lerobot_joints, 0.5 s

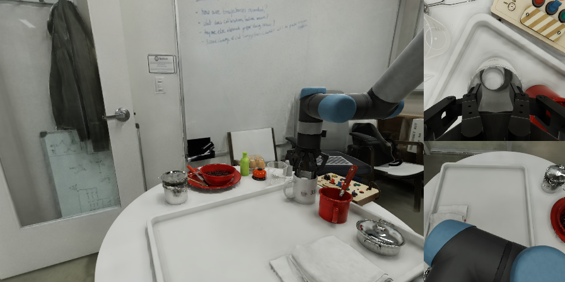R joints -206 -43 91 -137 -90 38, 664 -179 103, 0 0 -100, -90 -44 0, 41. Camera 223 434 414, 85 -46 -25, -48 -88 -3
{"j1.pos": -206.3, "j2.pos": -43.2, "j3.pos": 90.6, "j4.pos": -137.3, "j5.pos": -90.0, "j6.pos": 37.5, "grip.pos": 48}

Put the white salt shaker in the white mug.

{"j1.pos": -206.3, "j2.pos": -45.5, "j3.pos": 90.7, "j4.pos": -135.3, "j5.pos": -90.1, "j6.pos": 37.6, "grip.pos": 46}
